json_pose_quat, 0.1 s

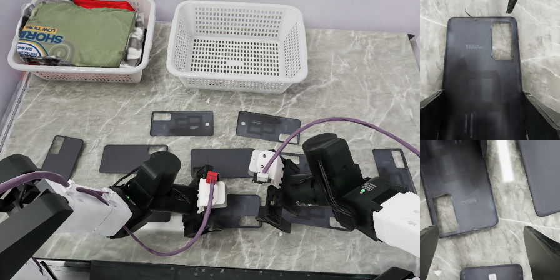R 203 -104 56, 17 74 -65, 98 -21 2, 86. L 185 -14 20, -2 -91 -41, -100 1 2, 76. Camera 9 12 702, 46 0 -89, 1 -100 0
{"right": {"position": [0.203, -0.104, 0.056], "rotation": [0.255, -0.705, -0.573, -0.332], "gripper": 0.086}, "left": {"position": [0.185, -0.014, 0.020], "rotation": [0.392, 0.595, -0.592, 0.377], "gripper": 0.076}}

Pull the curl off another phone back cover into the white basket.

{"right": {"position": [0.200, -0.101, 0.057], "rotation": [0.268, -0.704, -0.571, -0.327]}, "left": {"position": [0.185, -0.011, 0.017], "rotation": [0.387, 0.598, -0.591, 0.379], "gripper": 0.063}}
